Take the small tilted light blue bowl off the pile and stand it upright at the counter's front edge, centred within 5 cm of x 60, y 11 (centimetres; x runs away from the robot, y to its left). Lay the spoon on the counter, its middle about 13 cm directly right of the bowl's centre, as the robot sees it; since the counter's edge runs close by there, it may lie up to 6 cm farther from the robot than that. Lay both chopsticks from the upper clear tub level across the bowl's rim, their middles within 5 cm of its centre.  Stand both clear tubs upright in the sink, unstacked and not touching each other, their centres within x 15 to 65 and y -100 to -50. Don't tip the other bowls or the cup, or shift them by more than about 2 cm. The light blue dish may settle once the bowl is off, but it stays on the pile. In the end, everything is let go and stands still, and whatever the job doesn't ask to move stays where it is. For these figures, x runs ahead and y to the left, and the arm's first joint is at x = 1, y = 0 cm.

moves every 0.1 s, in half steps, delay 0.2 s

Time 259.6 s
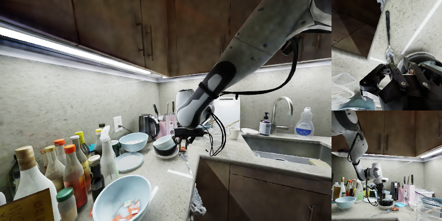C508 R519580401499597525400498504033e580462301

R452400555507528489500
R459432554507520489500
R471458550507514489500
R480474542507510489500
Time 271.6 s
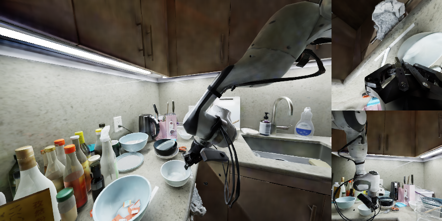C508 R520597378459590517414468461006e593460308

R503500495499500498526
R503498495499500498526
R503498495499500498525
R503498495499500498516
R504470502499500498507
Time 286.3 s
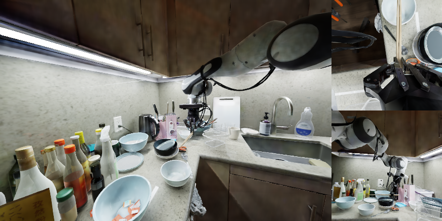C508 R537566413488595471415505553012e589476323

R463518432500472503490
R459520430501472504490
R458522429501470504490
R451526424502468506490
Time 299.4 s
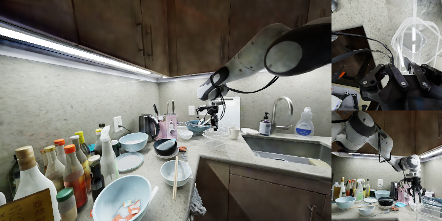C508 R587569436513599494556497583035e591476324

R499528524504498505500
R498528523504498505500
R498530523502498506500
R499530521502498506500
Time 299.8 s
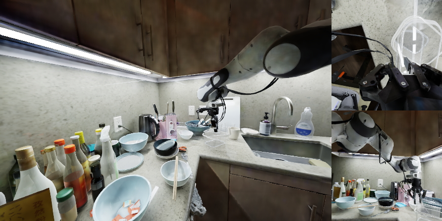C508 R587571437513599494556498583035e591476324

R498524523502498506500
R498520523502498506500
R496516524504498505500
R496514524504498505500
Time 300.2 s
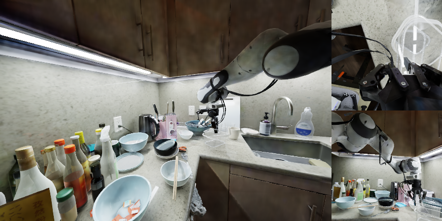C508 R588573436513599493556498583035e591477325

R496514524504498505500
R496514524504498505500
R496514521502498506500
R497510518
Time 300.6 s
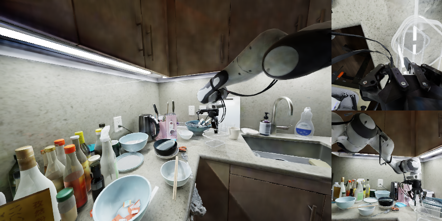C508 R588574437513599494555498583035e591478325

R499504514
R496500508
R495498504
R496496498
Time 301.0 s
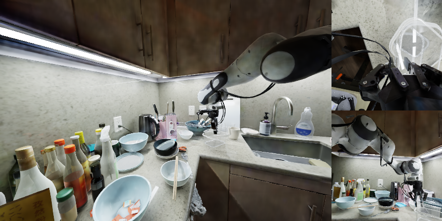C508 R588575439511599495555498584035e591479326

R499496496
R501498494
R502498493
R502498493
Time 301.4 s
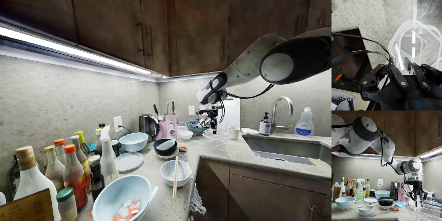C508 R587575440511599495555498584035e591480327

R502498493
R502498493
R502498493
R502498493
R501498494
R501498494
R502498496
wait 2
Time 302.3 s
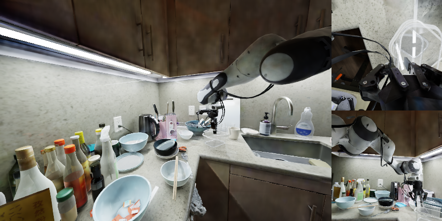C508 R587575440511599495555498584035e591480327

R500498497500502500465
R500500497500502500465
R500500497500502500467
R500500497500502500476
R500500497500502500486
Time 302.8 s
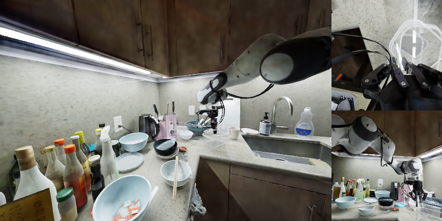C508 R587575440511599495555499584023e591480327

R500500500502500499492
R500476497501494502492
R501452494501488502492
R506412488502476506492
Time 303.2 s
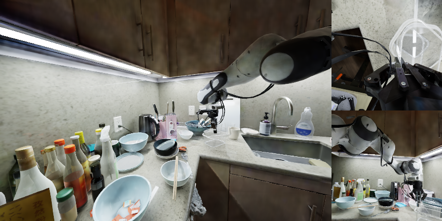C508 R587575439511599495555499584007e592479327

R512378480503462507492
R541392474503452507492
R570416472503446507492
R593462471503444507492
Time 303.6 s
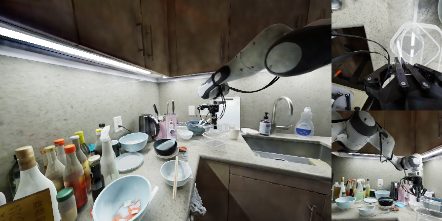C508 R587565439507600497546499589007e594474324

R604498475503444507492
R584514486505454506492
R578522491507454505492
R575520494508454507492
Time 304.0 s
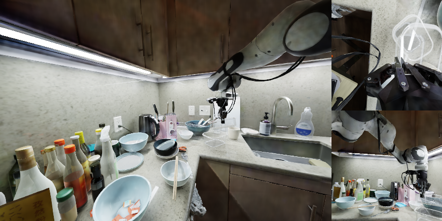C508 R600557435502600498524501597007e600466318

R560514498508458507492
R567512497509458508492
R573510498510456510492
R562508501510460510492
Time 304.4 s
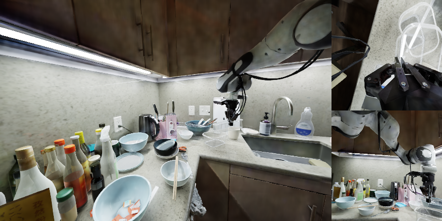C508 R610560432500600498506502600007e605463317

R570508500510458510492
R574510499510456512492
R562508504510462510492
R571510502510460510492
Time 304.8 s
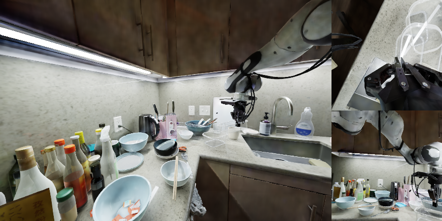C508 R622562430495600499485500599007e611461316

R577512502510456510492
R563510505510460510492
R571512505510460510492
R578514504510456510492
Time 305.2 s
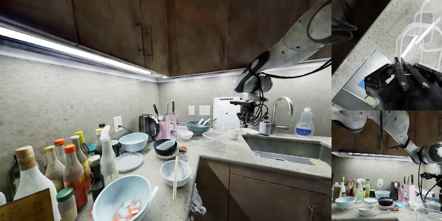C508 R633564428490599500467497594007e616461316

R566512506509462508492
R575516504506460508492
R581520504506456508492
R568520507503460507492
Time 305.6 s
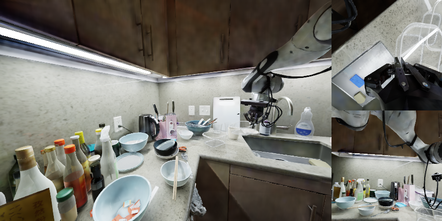C508 R643565426486599501452492587007e620461316

R576520511505458509492
R583522513505456509492
R574520518505462509492
R581528517505460509492
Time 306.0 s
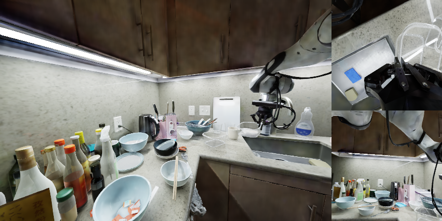C508 R655567422481598499435488575007e626463317

R583534517505458509492
R578536520505460509492
R575550519503462507492
R573564521505464506492
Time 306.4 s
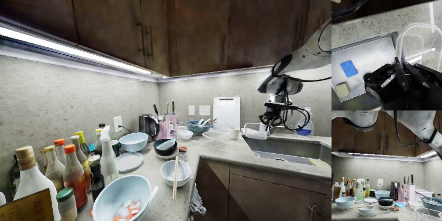C508 R666570420477597496423484562007e632466320

R574574518505464506492
R558562520505472506492
R548570521504478505492
R539578523504482505492
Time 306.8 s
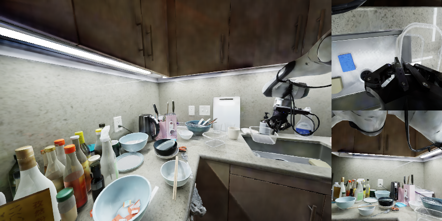C508 R674576419475597494416481550007e637471323

R533590522503484503492
R529578523504488502492
R529586526506492501492
R525592528507494499492
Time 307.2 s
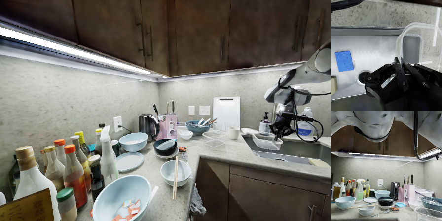C508 R679587418473596491412479542007e641478327

R524602530506496498492
R523588528506496498492
R521592529506496498492
R524596530509496498492
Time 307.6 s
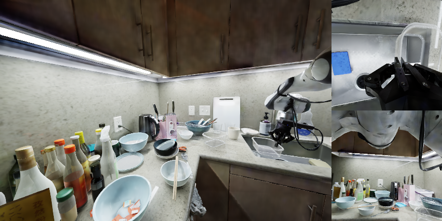C508 R680599418472596490411478541007e644484330

R524604530509496498492
R523586528509496498492
R524590527506498498492
R523586528506498498492
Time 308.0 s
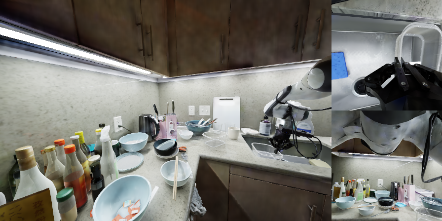C508 R681609418472596490411478541007e645490332

R521576529507498497492
R521574529509498498492
R520566528509496498492
R520558525507496499492
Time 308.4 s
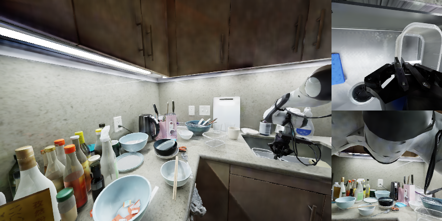C508 R681621418472595490411478541007e647498335

R520550525506496498492
R520546525507498497492
R517542525507498497492
R517534525509498498492
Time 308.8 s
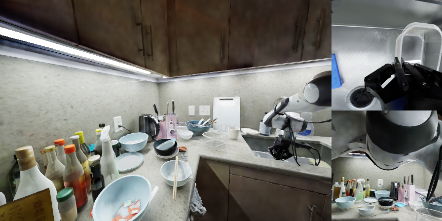C508 R682627418472595490411478541007e648502336

R516532523507498499492
R516532523507498499492
R518530522506496498492
R516530520506496498492
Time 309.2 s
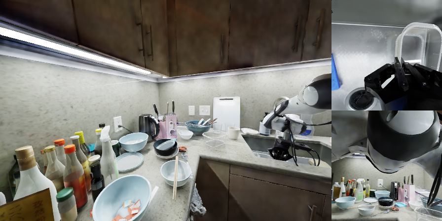C508 R682630418472595490411478541007e648505336

R515530521506496498492
R514526520506496498492
R515522519506496498492
R515520519506496498492
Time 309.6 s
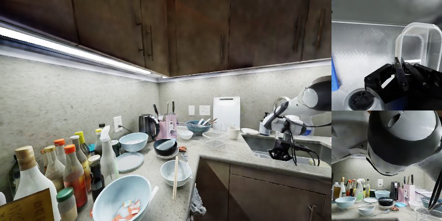C508 R682632419472595490411478541007e648506337

R515518519506498498492
R514518517506498498492
R513518516506498498492
R509514511
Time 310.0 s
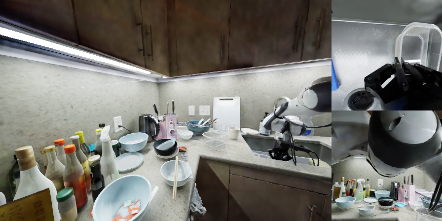C508 R683633419472596490411478540007e649508337

R505508506
R501502504
hold
hold
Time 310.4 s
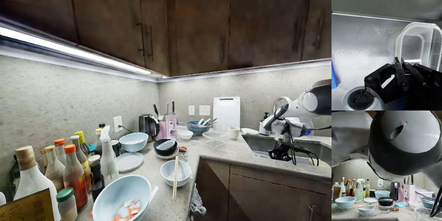C508 R684635421473596492411478539007e649510337

hold
hold
R499500498500500500527
R499498498500500500527
R499498498500500500527
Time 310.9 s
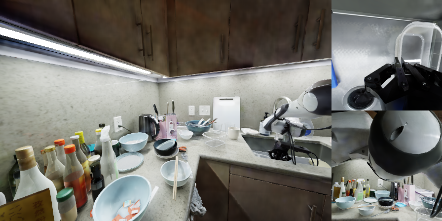C508 R684635421473596493411478539007e649510337

R499498496500500500519
R506470498500500500510
R514442499
R510394502500506500500
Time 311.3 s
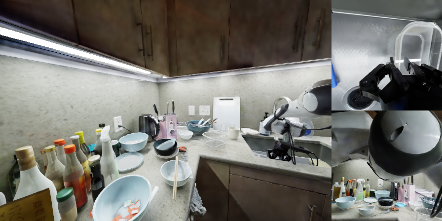C508 R684635422473596493411478539034e649510337

R504354502499512498500
R483328495499522498500
R463318483496530498500
R462364472494524499500
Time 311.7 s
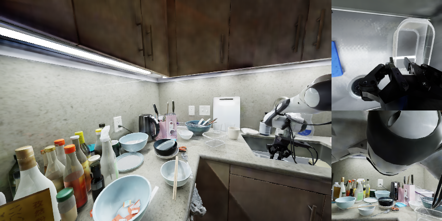C508 R687627425474597496411478539035e649506336

R448370465492526499500
R441374465493530498500
R423370472495536497500
R404364480496538495500
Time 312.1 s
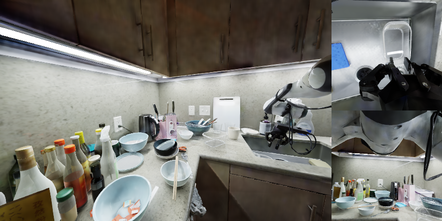C508 R683602428476597502416478549035e645489332

R395386485498536494500
R395414485498532494500
R402440484498530494500
R431464479496524495500
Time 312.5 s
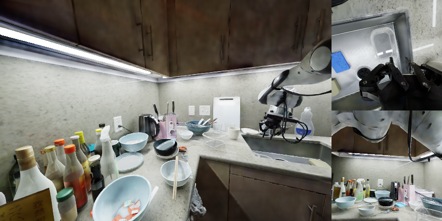C508 R671585431478597506424478561035e637476327

R434476482496522495500
R432482486497522497500
R420482493499524496500
R431484491499520496500
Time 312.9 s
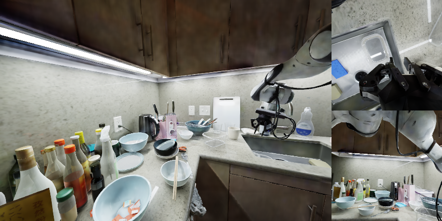C508 R658579432479597509430479568035e630469323

R424482492499520496500
R424482492498520494500
R418480494498522494500
R434482492498518494500
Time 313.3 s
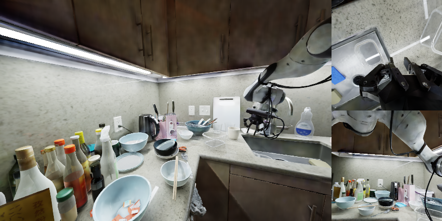C508 R646578434481597512435479573035e625467322

R434484492498518494500
R432484493498518494500
R427484495497520493500
R440484492497518493500
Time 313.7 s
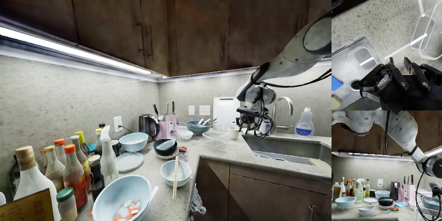C508 R634577437482597514440478577035e620466321

R437484492498518491500
R435484493498518491500
R432484496498520491500
R442484493498516491500
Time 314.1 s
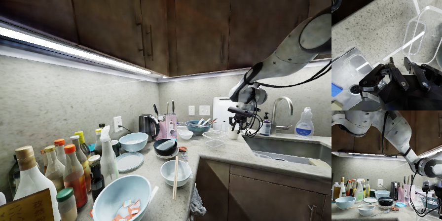C508 R622576439483597516446478581035e615466321

R451484493498516491500
R461486493498514491500
R468486492498514491500
R474486493498512491500
